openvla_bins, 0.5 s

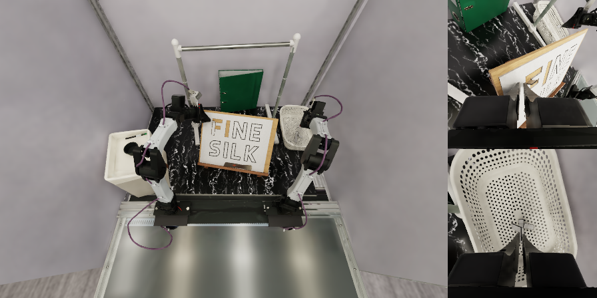R 509 -153 1038, 24 -19 95, 94 27 -19, 2. L -89 -172 924, 78 -20 60, 63 26 -73, 4. Camera 959, -2 -51 -86

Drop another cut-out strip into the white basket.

124 130 124 129 126 126 127 122 130 116 128 128 127 13
